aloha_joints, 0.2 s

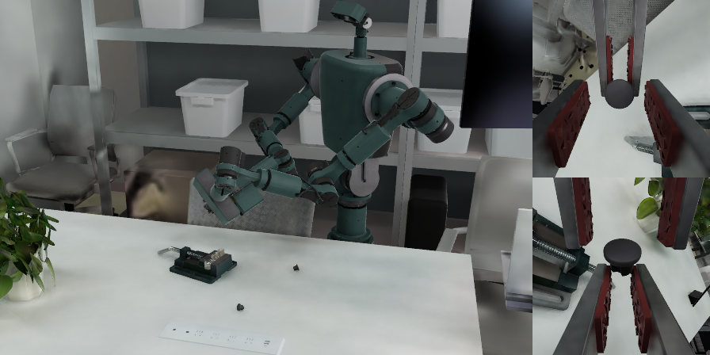R joints 148 -112 -8 61 -6 -73 -140, 518 84 156, 89 19 -41, 45 -51 73, 11. L joints -131 -109 85 -70 -41 103 134, 524 114 175, -7 -83 -55, -45 51 -73, 31. Camera 947 1738 870, -32 -88 -34, -94 34 0
[-2.291, -1.902, 1.489, -1.226, -0.710, 1.804, 2.332, 0.37, 2.576, -1.962, -0.145, 1.059, -0.101, -1.276, -2.445, 0.12]

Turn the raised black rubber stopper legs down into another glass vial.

[-2.293, -1.905, 1.495, -1.217, -0.705, 1.802, 2.328, 0.36, 2.564, -1.962, -0.133, 1.056, -0.116, -1.272, -2.451, 0.07]
